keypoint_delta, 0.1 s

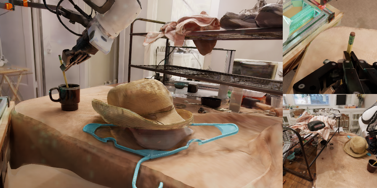R -268 84 693, -71 67 23, 33 3 94, 6. Camera 240, 2 23 97, 100 -7 0

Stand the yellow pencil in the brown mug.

R496508500505504505501503495
